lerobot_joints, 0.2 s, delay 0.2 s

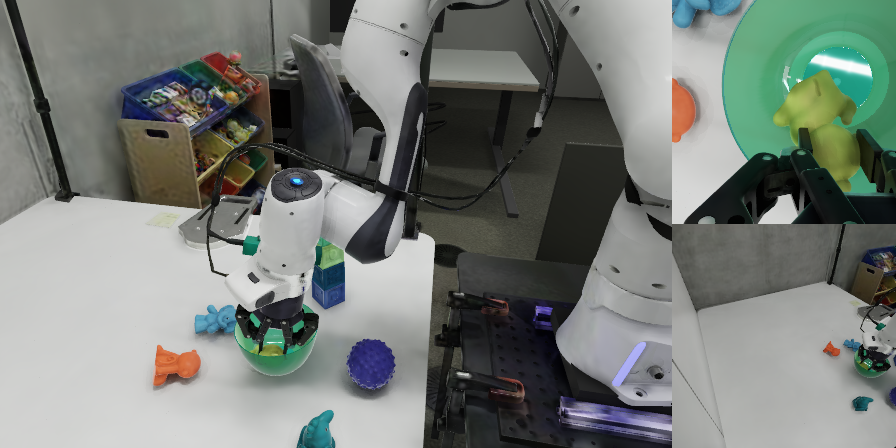R joints -33 45 25 -125 -86 162 -31, 521 0 67, 18 -7 -98, -97 -17 -17, 38. Camera 300 554 657, 17 -85 -50, -98 -19 0
{"j1.pos": -33.1, "j2.pos": 45.1, "j3.pos": 24.6, "j4.pos": -125.2, "j5.pos": -86.1, "j6.pos": 162.2, "j7.pos": -31.5, "grip.pos": 44}

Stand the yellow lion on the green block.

{"j1.pos": -33.4, "j2.pos": 44.2, "j3.pos": 24.8, "j4.pos": -126.0, "j5.pos": -85.6, "j6.pos": 162.3, "j7.pos": -31.8, "grip.pos": 16}
